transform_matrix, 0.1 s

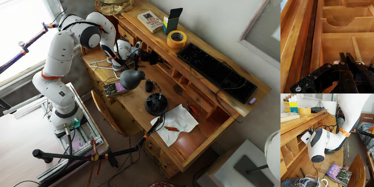R 680 -61 444, 58 -81 1, 3 1 -100, 9. Camera 85 -674 1446, 28 42 -86, 83 -56 0
matrix: -0.814 0.029 0.580 0.680 -0.580 0.007 -0.815 -0.061 -0.028 -1.000 0.011 0.444; gripper: 0.009

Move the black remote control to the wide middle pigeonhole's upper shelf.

matrix: -0.824 0.001 0.566 0.686 -0.566 -0.010 -0.824 -0.066 0.005 -1.000 0.009 0.433; gripper: 0.000
